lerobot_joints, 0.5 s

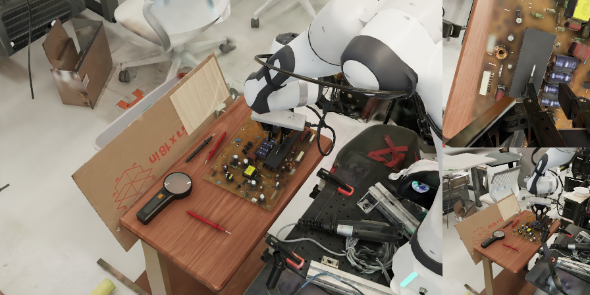R joints 23 29 -29 -130 32 151 30, 507 -75 84, -3 5 -100, 88 48 0, 31. Camera -7 684 1165, 43 -45 -78, -72 -70 0
{"j1.pos": 22.7, "j2.pos": 28.6, "j3.pos": -29.1, "j4.pos": -130.3, "j5.pos": 31.6, "j6.pos": 150.8, "j7.pos": 30.0, "grip.pos": 35}

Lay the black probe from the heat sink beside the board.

{"j1.pos": 21.7, "j2.pos": 29.5, "j3.pos": -31.8, "j4.pos": -130.6, "j5.pos": 33.1, "j6.pos": 152.5, "j7.pos": 35.8, "grip.pos": 34}
